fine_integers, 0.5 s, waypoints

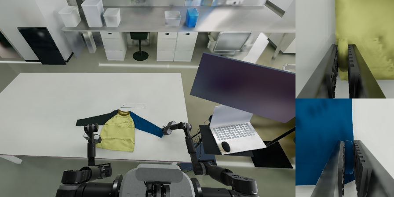R 626 -88 22, 30 47 -83, 85 -52 1, 9. L 466 560 17, 0 0 -100, -19 -98 0, 10. Camera -71 23 1336, 64 4 -77, 4 -100 -1
62575,-8839,2228,-24128,-13514,-7386,885,46630,56037,1738,-31228,3072,-13,966

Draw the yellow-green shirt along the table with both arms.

61835,-6254,2744,-24141,-13282,-7426,0,46683,58752,2242,-31197,3254,-45,0
